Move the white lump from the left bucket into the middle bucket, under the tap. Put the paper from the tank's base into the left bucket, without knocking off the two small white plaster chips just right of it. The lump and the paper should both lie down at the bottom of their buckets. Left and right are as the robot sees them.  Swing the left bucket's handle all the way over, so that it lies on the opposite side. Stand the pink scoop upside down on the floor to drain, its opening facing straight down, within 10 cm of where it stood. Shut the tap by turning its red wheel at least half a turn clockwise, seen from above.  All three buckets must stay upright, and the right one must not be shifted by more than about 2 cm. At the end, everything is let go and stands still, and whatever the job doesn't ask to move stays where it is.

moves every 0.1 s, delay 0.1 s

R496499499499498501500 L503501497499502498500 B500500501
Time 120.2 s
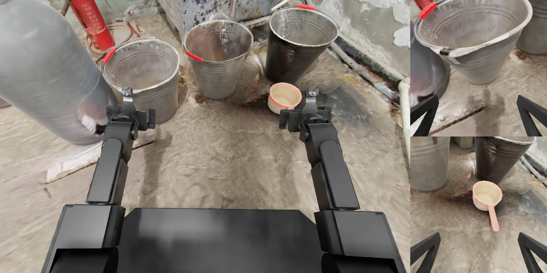C560 R580627350513552584598483495100e580606232 L438628354490552585599516501099e432606236

R490499497498496503500 L507502494498504495500
R479495494497491506491 L514499485497508490491
R471491492495487508491 L519497477496512486492
R463492486493484507487 L524493469495515484488
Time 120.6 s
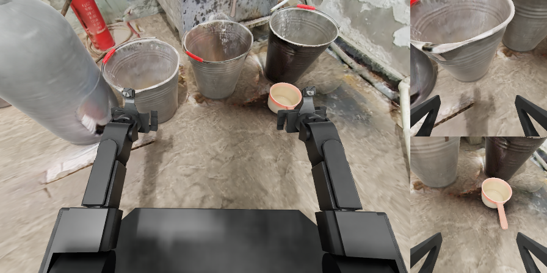C560 R574627349503557582599490504093e581606232 L445629350506556582599504490092e430606234

R456496481491481506492 L529489466495517482492
R452505475489481504487 L534483464496518482488
R455512471488482501491 L535483463495518482492
R456521467487483499487 L535481462495518481488
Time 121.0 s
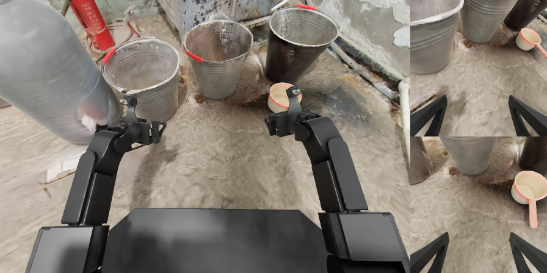C560 R554628340476570567595502532073e583605232 L462624333548556568588470462073e425605225

R459526467486484497492 L534482462494517482492
R462531465485485495490 L533484461492517482488
R463535465486487494494 L535484461491518481492
R468541463485488492500 L535487462490518482500
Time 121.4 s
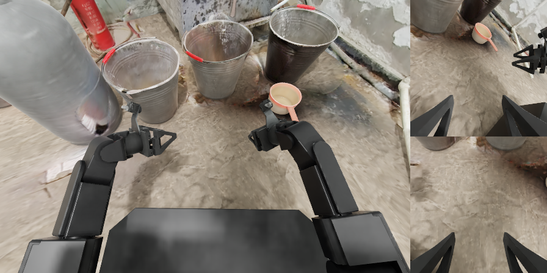C560 R542636330471582549588502548060e582606233 L475617320575546548566445450059e424604221

R467544461484489491500 L534488463489517482500
R471541463486490490500 L529491466488515484500
R474539465488491490500 L526494469488514485500
R481532470490493492500 L520496476490512487500
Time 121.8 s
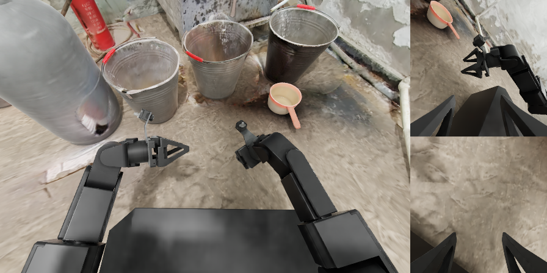C560 R532651317479593529580500559058e579606233 L487610306593529522536422448056e423603220

R484527473491494494500 L516500482491509491500e488496506
R489518482495496495500 L511503488492506494500e484494507
R490513486496497497500 L504506491495505498500
R492508490497498499500 L502504499497502498500
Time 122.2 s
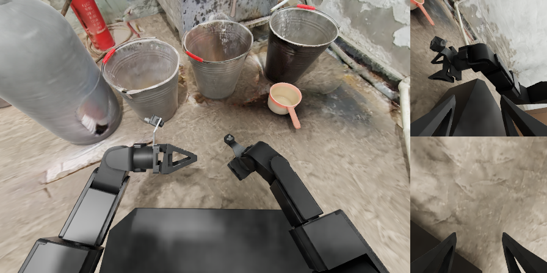C560 R529659310486597519576498565058e576607234 L493608298598519508521414453056e420602221

R493506493 L502503501
R494504495 L501503502
R494504495 L501502502
R494503495 L501502502
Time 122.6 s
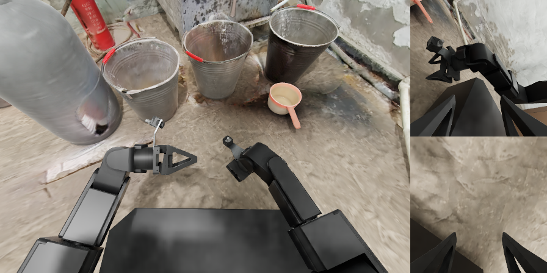C560 R528660309487598518576499565058e576607234 L493609298598518507519413455056e419602221

R494503495 L501501502
R495503496 L501499502
R498503496
R499502498
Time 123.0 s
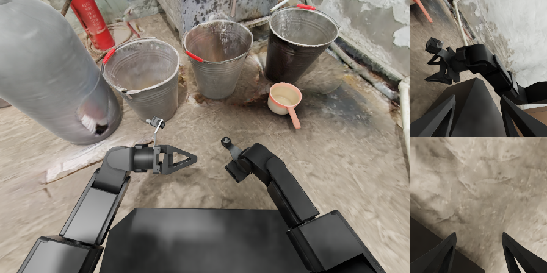C560 R527660309486598517576499565058e575607234 L493609298598518507519413455056e419602222

hold
hold
B505501496
B510501492
B515502489
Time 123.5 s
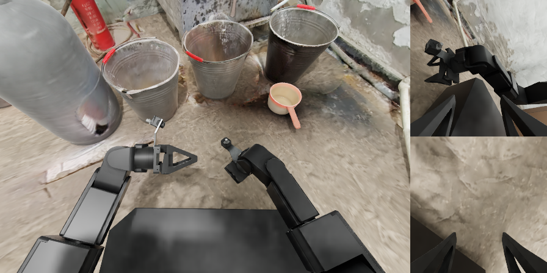C560 R527661308486598517576499566058e575607234 L493609298598518507519413455056e419602223

B519503487
B520504486
B520504486
B520504486
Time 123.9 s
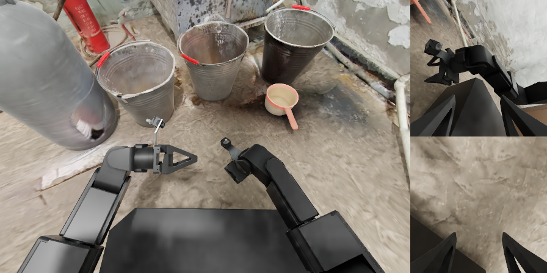C559 R528662307486598516575499566058e576609232 L495611297598518507519413455056e420604221

B520504486
B520504486
B520505486
B520505486
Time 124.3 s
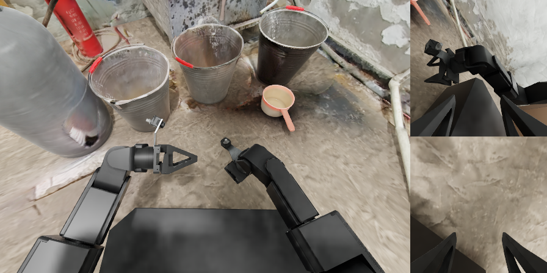C561 R527663306486598516575499566058e576609231 L493611295598518508519413455056e420604218

B520505486
B519505486
B519504487
B519504487
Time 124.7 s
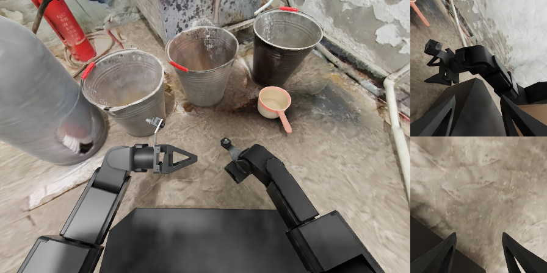C559 R525660311486598516575499566058e574607236 L492608301598518507519413455056e418601224

B520504486
B520504486
B520504486
B520505486
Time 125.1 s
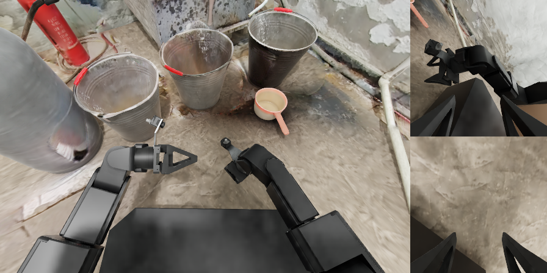C560 R525661309486598516575499566058e574608235 L492610299598518508519413455056e418602222

B520505486
B520505486
B520505486
B520504486
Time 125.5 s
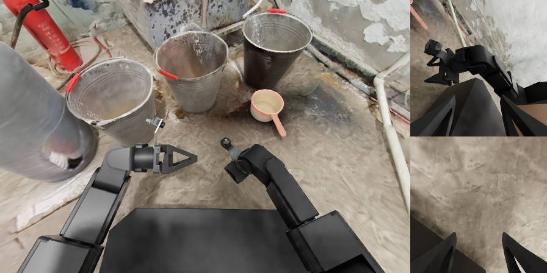C560 R526662309486598516575499566058e574609235 L492610299598518507519413455056e418603223

B519504486
B519504486
B519504486
B519504486
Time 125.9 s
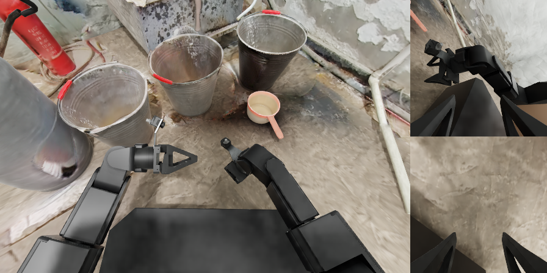C561 R526661306486598516575499566058e574607231 L492609296598518507519413455056e418602220

B520505486
B520505486
B520505487
B520505487
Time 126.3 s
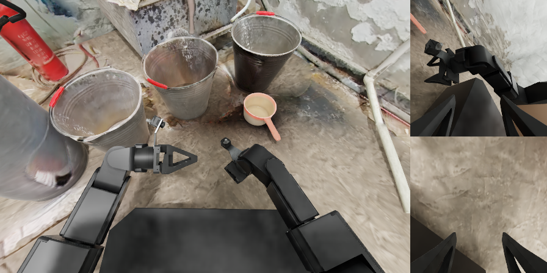C560 R528660306486598516575499566058e576607232 L494609296598518507519413455056e420601220

B520504486
B520504486
B519504486
B519504486
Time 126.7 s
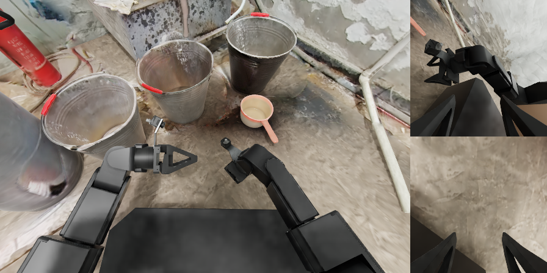C560 R525662308486598516575499566058e573609233 L492611298598518507519413455056e417603222

B519504486
B520504486
B520503486
B520503486
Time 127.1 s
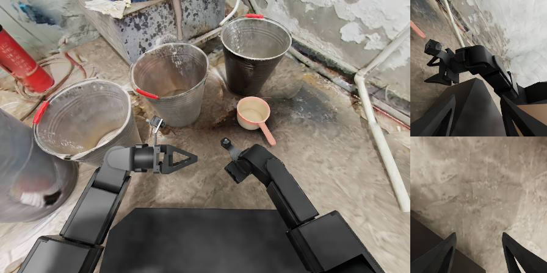C560 R528660309486598516575499566058e576607234 L494608299598518507519413455056e420601223

B520503486
B520503486
B520503486
B520502486
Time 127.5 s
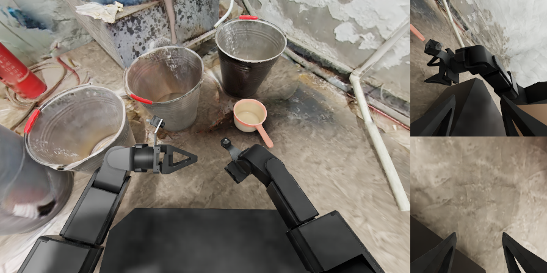C561 R526663309486598516575499566058e575609234 L493611298598518508519413455056e419604221

B520502487
B520502487
B520503486
B520503486
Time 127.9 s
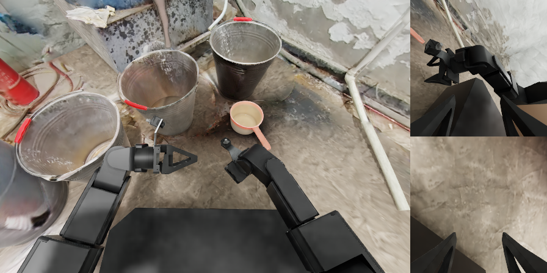C560 R525662308486598516575499566058e573609233 L491611297598518507519413455056e417604221

B520503486
B520503486
B520502486
B520502486
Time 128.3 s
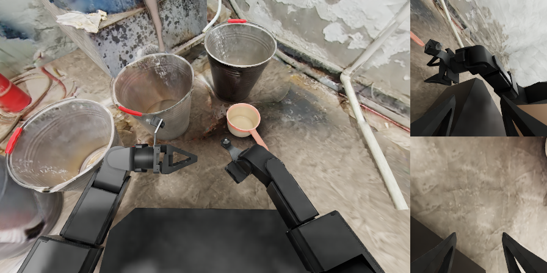C560 R526660310486598516576499566058e574607235 L493608300598518507519413455056e418601224

B520502486
B520503486
B520503486
B520503486
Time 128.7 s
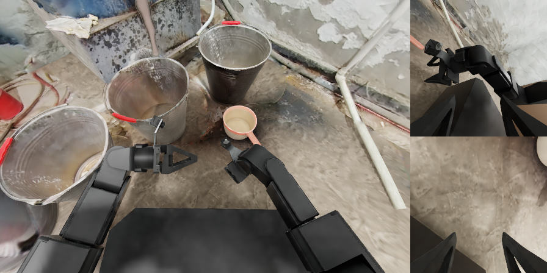C561 R527661307486598517576499565058e575608232 L493609297598518506519413455056e419602221

B521503486
B521502486
B521502487
B520502486
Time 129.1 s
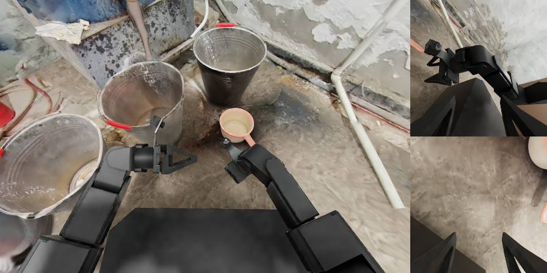C561 R527660307486598516576499566058e575607232 L493609297598518507519413455056e419602221

B520503486
B520503486
B520503486
B520503486
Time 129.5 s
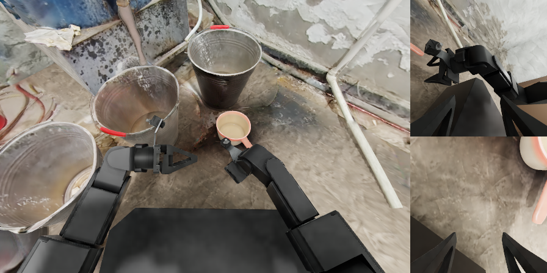C560 R524662309486598516575499566058e573608235 L491610299598518507519413455056e417603222

B520503486
B520503486
B520503486
B520503486
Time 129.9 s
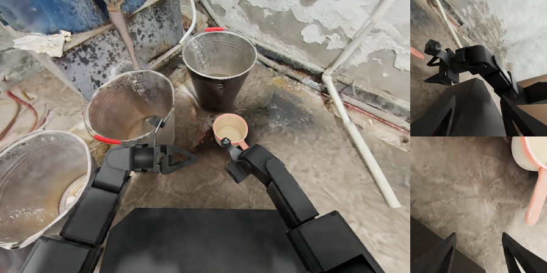C560 R527662310486598516575499566058e576608235 L493610300598518507519413455056e420603223

B520502487
B520502487
B520502486
B520503486
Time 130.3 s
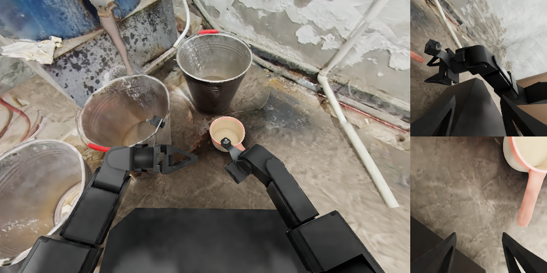C560 R526660308486598516575499566058e575606233 L493608298598518507519413455056e419601221

B520503486
B521503486
B521503486
B521503486
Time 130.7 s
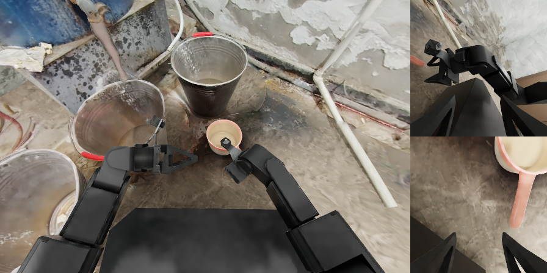C560 R526662313486598516575499566058e574609238 L492611303598518507519413455056e418604227

B520503486
B520503486
B520503486
B520503486
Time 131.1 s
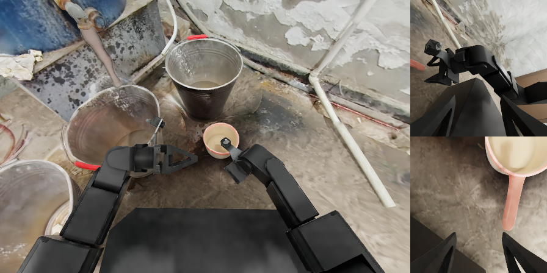C560 R525665310486598516576499566058e573611235 L491613300598518507519413455056e417606224

B520503486
B520503486
B520503486
B520503486
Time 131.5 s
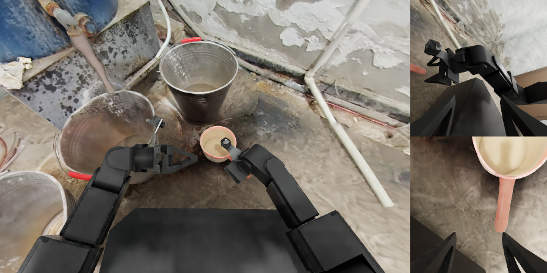C561 R529662306486598516575499566058e577609232 L495610296598518507519413455056e421603219

B520503486
B521503486
B521503486
B521503487
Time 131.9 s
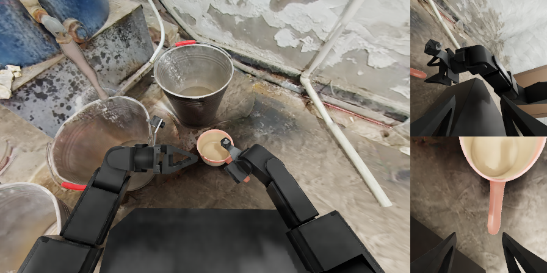C560 R526661306486598516575499566058e575608231 L493610296598518507519413455056e419603219

B520503487
B520503486
B520503486
B520503486
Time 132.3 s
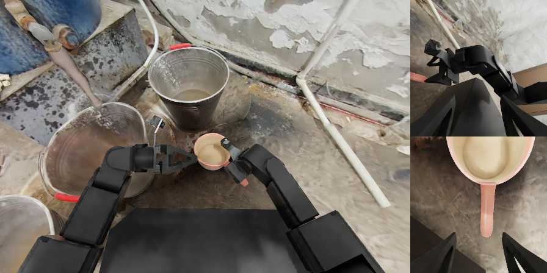C561 R526662307487598517576499565058e574609232 L492611297598518506519413455056e418604221

B515502490
B511501494
B506500497
hold
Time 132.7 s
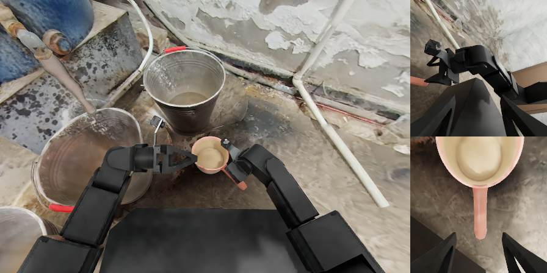C560 R522660307486598516575499566058e570607232 L488608297598518507519413455056e414601220

hold
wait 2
R500504501
R499508502
R498519503
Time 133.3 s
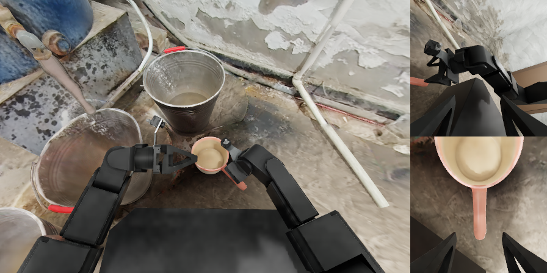C560 R527664309486598516576500566058e575610235 L493612299598518507519413455056e419605223

R495526505
R492533506
R490537506
R491537505
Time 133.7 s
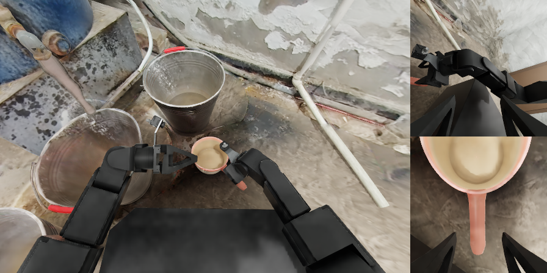C560 R526675312486597518576499566058e573610238 L493612299598518507519413455056e419605223

R492535504499499500500
R493528503
R495523501
R495515501
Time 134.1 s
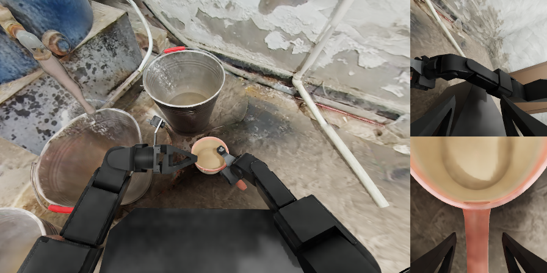C560 R524687314486597518575499566058e570609244 L493612299598518507519413455056e419605223

R495509502
R495504502
R495500502
R495498503
